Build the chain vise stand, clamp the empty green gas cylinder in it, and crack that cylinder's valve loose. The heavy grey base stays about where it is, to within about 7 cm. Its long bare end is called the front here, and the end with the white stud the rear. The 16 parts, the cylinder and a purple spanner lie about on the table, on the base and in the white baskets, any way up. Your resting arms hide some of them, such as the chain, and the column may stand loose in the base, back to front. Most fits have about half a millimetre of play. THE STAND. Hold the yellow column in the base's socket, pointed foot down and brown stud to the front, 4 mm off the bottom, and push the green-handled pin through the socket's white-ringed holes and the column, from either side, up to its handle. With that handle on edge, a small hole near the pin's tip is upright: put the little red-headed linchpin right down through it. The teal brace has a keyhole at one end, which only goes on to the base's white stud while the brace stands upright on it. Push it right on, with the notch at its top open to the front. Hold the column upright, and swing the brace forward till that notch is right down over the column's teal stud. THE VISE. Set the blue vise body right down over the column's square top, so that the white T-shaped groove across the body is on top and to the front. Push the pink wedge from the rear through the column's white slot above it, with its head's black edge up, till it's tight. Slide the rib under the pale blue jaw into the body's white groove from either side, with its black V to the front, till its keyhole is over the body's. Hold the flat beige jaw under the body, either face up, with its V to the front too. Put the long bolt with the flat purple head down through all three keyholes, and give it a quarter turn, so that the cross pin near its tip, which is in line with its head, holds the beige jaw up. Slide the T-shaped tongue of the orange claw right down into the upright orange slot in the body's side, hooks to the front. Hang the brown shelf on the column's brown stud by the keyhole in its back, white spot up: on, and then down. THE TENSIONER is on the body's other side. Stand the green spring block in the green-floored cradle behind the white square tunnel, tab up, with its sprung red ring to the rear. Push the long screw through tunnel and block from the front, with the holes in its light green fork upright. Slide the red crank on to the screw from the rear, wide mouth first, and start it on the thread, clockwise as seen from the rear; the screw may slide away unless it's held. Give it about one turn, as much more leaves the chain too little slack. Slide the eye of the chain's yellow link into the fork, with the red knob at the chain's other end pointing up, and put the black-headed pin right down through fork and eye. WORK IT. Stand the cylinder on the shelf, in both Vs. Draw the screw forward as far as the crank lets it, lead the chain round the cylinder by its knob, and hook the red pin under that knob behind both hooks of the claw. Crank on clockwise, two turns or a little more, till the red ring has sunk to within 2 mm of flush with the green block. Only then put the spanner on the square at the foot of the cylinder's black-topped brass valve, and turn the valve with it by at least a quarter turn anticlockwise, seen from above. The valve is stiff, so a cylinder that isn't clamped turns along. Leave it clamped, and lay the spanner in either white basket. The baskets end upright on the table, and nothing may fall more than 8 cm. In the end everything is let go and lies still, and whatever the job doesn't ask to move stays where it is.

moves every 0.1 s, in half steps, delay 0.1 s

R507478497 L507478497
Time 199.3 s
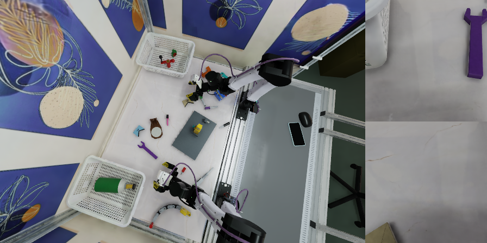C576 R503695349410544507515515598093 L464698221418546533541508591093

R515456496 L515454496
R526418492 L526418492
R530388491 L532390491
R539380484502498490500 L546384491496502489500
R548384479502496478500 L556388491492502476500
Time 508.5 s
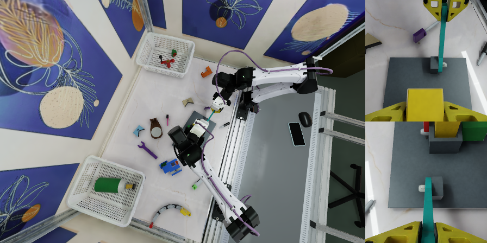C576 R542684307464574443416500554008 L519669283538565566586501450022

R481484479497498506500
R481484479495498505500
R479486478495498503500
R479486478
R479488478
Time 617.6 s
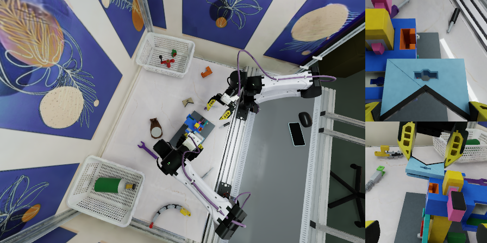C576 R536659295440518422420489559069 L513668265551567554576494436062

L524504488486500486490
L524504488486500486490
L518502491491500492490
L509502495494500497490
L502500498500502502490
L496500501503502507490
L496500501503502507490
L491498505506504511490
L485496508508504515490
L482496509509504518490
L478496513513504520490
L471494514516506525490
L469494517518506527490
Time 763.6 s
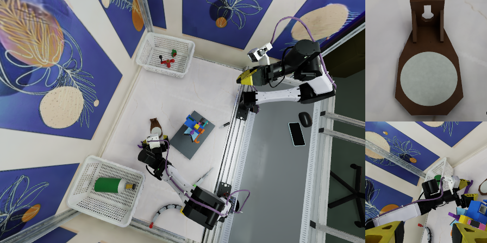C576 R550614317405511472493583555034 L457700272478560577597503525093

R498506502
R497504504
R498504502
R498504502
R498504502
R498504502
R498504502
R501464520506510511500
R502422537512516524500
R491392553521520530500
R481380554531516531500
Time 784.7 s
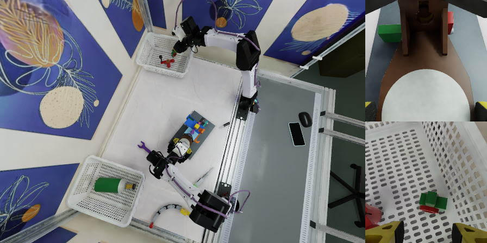C576 R485681419440570539555500584034 L500693262547558566579505439073

L512498512
L510498512
L500500500500500500490
hold
hold
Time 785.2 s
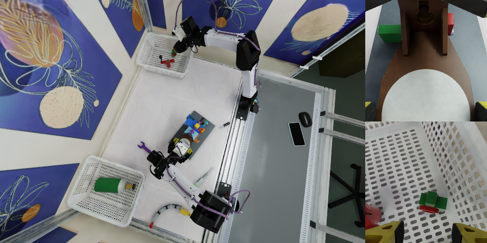C576 R485681419440570539555500584034 L500693262547558566580504440073

hold
L500500500500500498490
L500498498
hold
L500496498499500496490
L502496500
L505496505
L507496507
L509496510
L510496512
L512496514
L512496514
L510498514
L510496514
L510498514
L510498514
L510498514
L510496514
L510496514
L507496509
L503496505498502500490
L500494500
L497494495
L495494493496502499490
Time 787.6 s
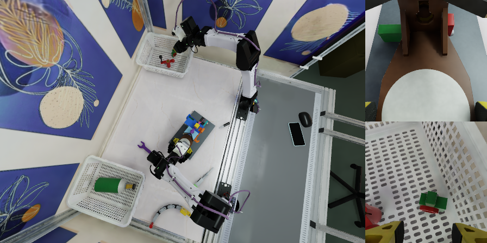C576 R485681419440570539555500584034 L500693262547558566580502441073

L497492495
L496494497
L496496497
L496496497
L496496497
L496496497
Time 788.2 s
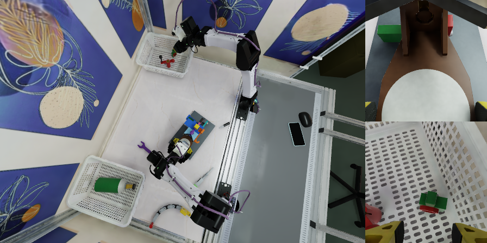C576 R485681419440570539555500584034 L500693262547559566580502440074

L498496498
hold
hold
hold
hold
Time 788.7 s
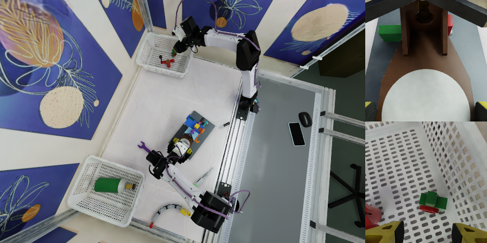C576 R485681419440570539555500584034 L500692262547560565580502440074

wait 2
L502504502
L504506503
L503506505502500498490
L505506507
L506506511
L510506514
L512506516
L513506518
L511506518
L511506518
L512506516
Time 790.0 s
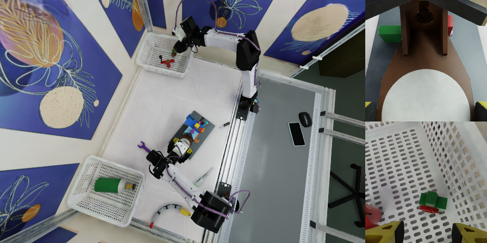C576 R485681419440570539555500584034 L500692262547560565580502440074

L512506516
L512506516
L510504514
L502502502
hold
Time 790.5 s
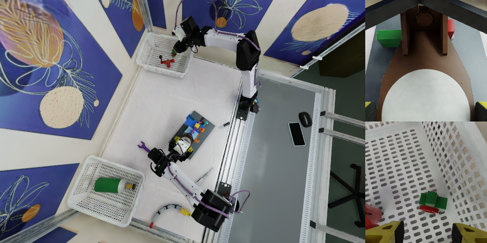C576 R485681419440570539555500584034 L501693264548560564579502439074

L500500500500500500490
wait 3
L500504500
L500510500
L500516500
L500520500
L500522498498498500490
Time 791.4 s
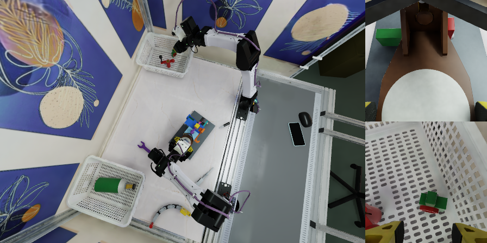C576 R485681419441570539555500584034 L501693264547560565580502439074

L502524500
L500522500
L500516500
L500512500
L500512500
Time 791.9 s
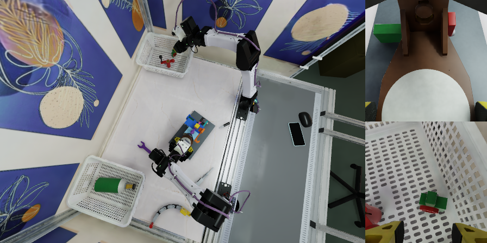C576 R485681419441570539555500584034 L502695264547560565580502440074

L500512500
L500512500
L500510500
L500508500
L500506500
L500504500
hold
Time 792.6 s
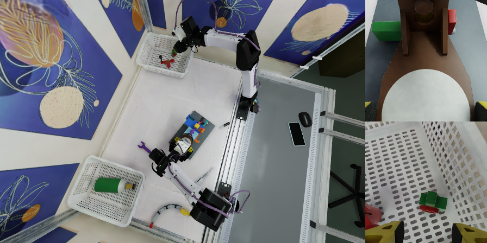C576 R485681419441570539555500584034 L502696264547560565580502440074

hold
L500502500498500500490
L500500498
L500500498498498498521
L500500498498498498521
L500500498498498498519
L495500495
L491500490
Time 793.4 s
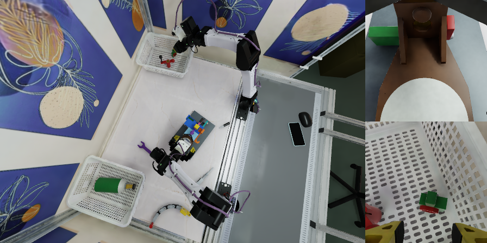C576 R485681419441570539555500584034 L503696265548559565580501440093

L491500490
R498508502498504500500 L483490481
R495514503498508498500 L475478470497500504500
R493520505496510497500 L469460467498498500500
R491526507497514495500 L468442471500496498500
R489530504495514495500 L477426482501494492500
R487524506494514497500 L485412490500490486500
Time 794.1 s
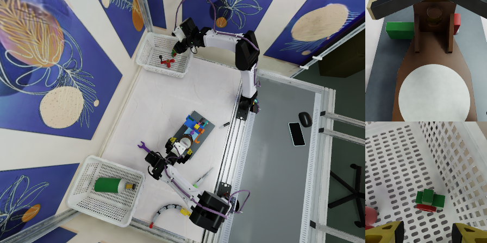C576 R485684420443572541558500581034 L498691262546558567582500443093

R489512504496512497500 L493422495502492486500
R489508506498512500500 L492414499503488484500
R491510505498512498500 L492406501501486482500
R489514502496510497500 L485392504503482482500
R489518502496510497500 L483384507505480483500
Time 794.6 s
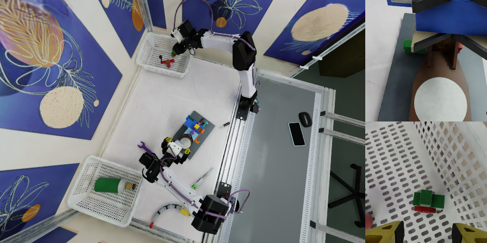C576 R484687421447573543563500578034 L494680263546554570585496448093

R491518503496512497500 L487382506503478480500
R491518503497512495500 L487378506505476481500
R491512503496510497500 L494400501505482485500
R491512503496510497500 L491398503505476481500
R493514503496510497500 L489396506505472481500
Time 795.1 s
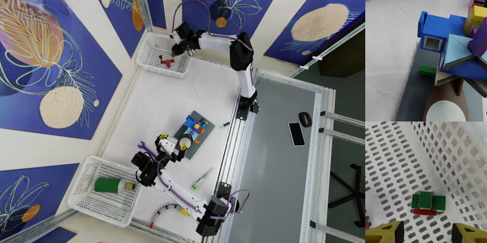C576 R483690421450574545567500575034 L489666266542548576590488458093

R491516503497510495500 L487394508507472483500
R492514501497508495500 L483416517512472490478
R494510499496506497500 L478440523515474494478
R496506497 L479464527515474496488
R496504499 L480472525512480500500
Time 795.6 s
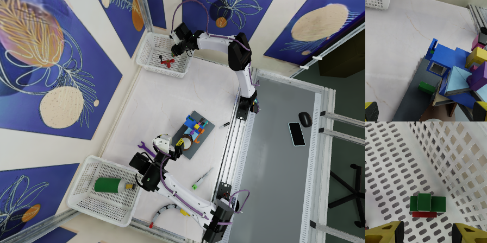C576 R483691422453575546569500572034 L488658268536542583593473473071

R496504499 L480466525513484508500
R496504499 L483454528516490515500
R496504499 L492452527516492517500
R496506497 L492452525517494519500
R498504498 L492454523517494519500
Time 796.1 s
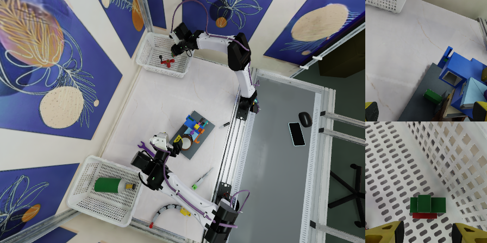C576 R482691422453576546570500571034 L485660272530539587593468482071

L491454521515494519500
L493452517513494518500
L496450512513496520500
L499452508511498520500
L497454504509498520500
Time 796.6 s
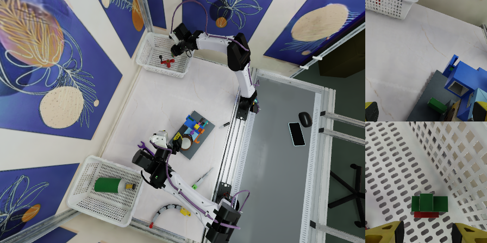C576 R482692422454576546570500571034 L484660275527537589594469484071

L499456504509500518500
L499456504509500518500
L500462502507500517500
L500474502504500513500
L498490502501500506500
